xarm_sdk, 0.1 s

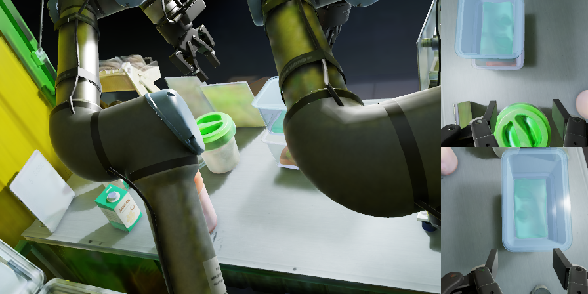R 729 87 338, 4 34 -94, 99 -12 0, 61. L 728 373 330, -3 -37 -93, -100 7 0, 60. Camera -100 -229 866, 62 50 -60, 39 -86 -32
right.set_servo_cartesian([728.7, 86.9, 337.6, -179.8, -20.0, 82.8])
right.set_gripper_position(589)
left.set_servo_cartesian([728.1, 372.6, 329.8, 179.8, -21.7, -94.1])
left.set_gripper_position(586)

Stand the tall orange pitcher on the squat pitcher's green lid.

right.set_servo_cartesian([728.8, 86.8, 337.5, -179.8, -20.0, 82.8])
right.set_gripper_position(584)
left.set_servo_cartesian([683.2, 424.2, 320.5, 179.4, -23.5, -90.5])
left.set_gripper_position(584)
